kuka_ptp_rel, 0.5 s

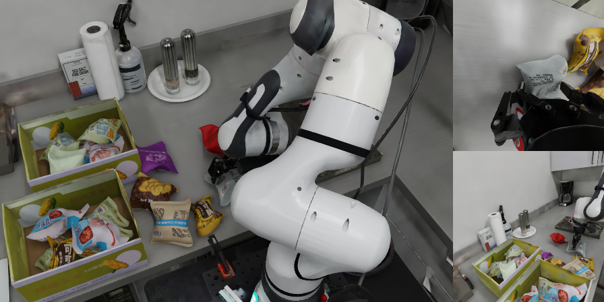R joints -48 47 26 -135 -26 171 -6, 435 -45 18, -1 30 -95, -6 95 30, 87. Camera -301 267 1103, 59 -25 -76, -40 -92 -1

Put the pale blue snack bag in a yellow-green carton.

PTP_REL {A1 -0.04, A2 0.05, A3 0.00, A4 0.07, A5 -0.07, A6 -0.10, A7 0.03}
GRIP(87.2)
